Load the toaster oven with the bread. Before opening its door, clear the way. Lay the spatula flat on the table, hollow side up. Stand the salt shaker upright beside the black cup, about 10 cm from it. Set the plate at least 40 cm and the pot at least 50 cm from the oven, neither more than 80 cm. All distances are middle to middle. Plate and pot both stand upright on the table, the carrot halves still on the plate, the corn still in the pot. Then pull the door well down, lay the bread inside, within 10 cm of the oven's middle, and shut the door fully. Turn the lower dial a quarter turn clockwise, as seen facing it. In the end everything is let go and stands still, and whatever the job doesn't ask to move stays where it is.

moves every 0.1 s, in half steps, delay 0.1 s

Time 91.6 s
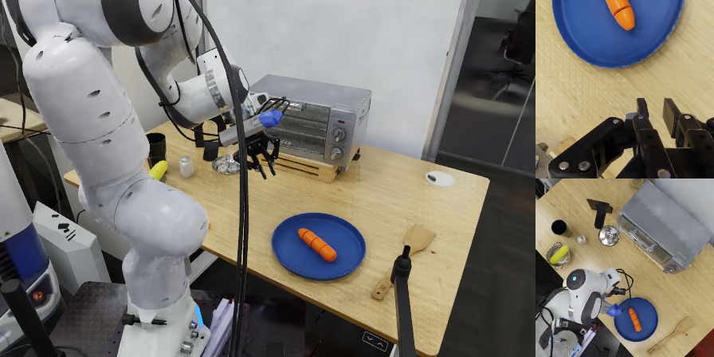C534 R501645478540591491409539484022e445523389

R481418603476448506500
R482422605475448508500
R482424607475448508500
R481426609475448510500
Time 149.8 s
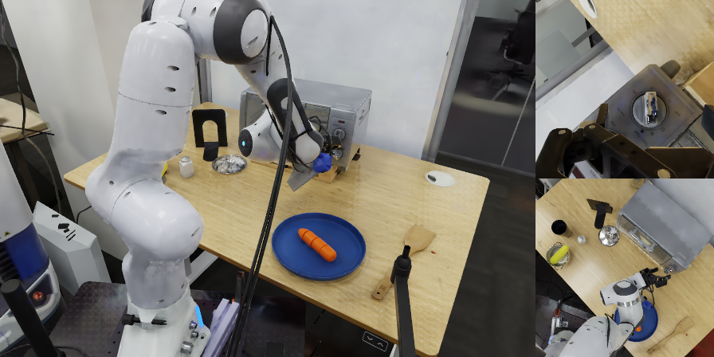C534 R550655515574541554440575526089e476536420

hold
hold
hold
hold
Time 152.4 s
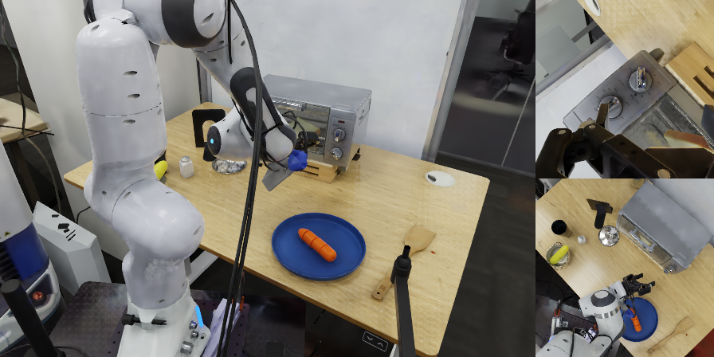C534 R532645502573540555439575525089e461526405

R493494496
R495494497
R497494497
R501496496
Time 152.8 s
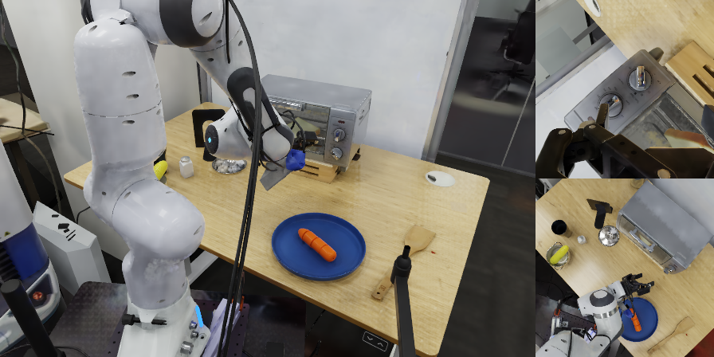C534 R531644502573540555439575526089e460526405

R503498497
R505500497
R502502499
hold
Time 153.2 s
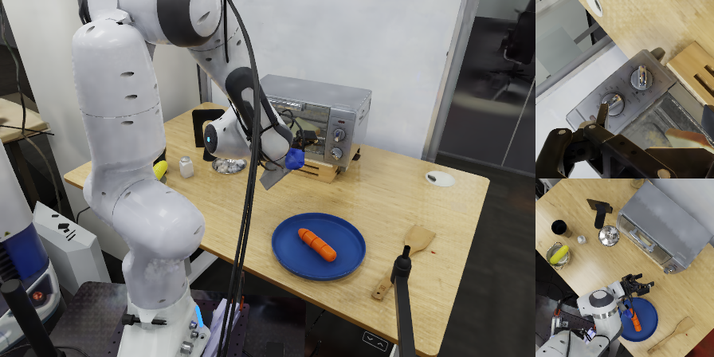C534 R531644502574540554440576526089e460526404

hold
hold
hold
hold
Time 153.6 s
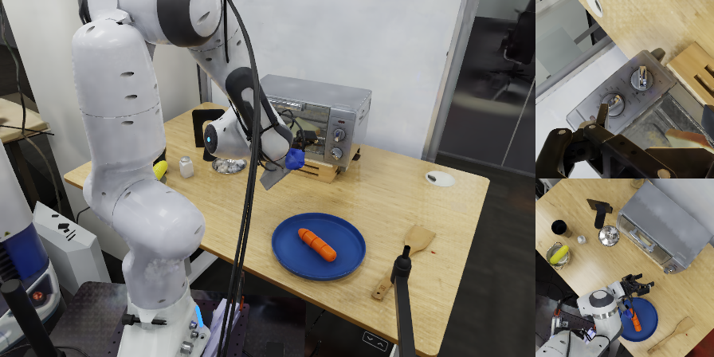C534 R531644502574540554440576526089e460526404

hold
hold
hold
hold
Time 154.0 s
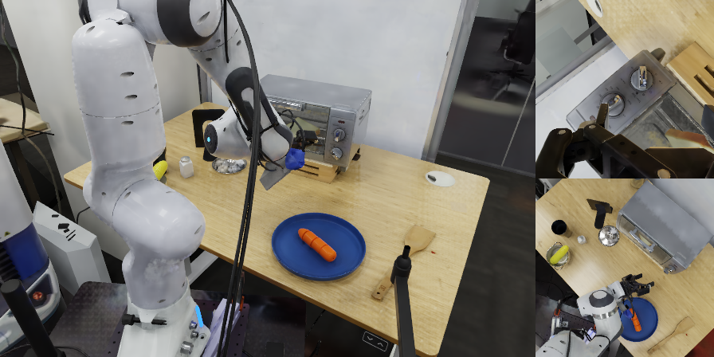C534 R531644502574540554440576526089e460526404

hold
hold
hold
hold
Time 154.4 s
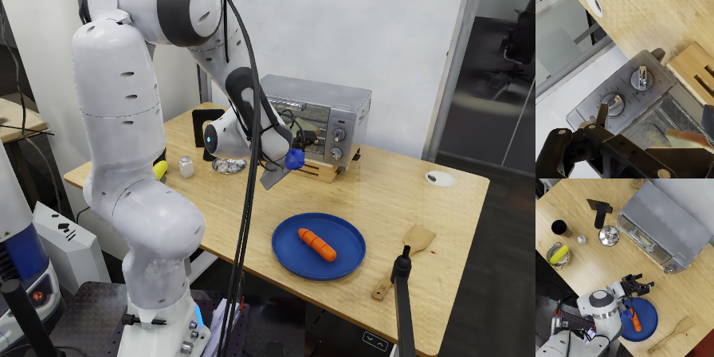C534 R531644502574540554440576526089e460526404

done
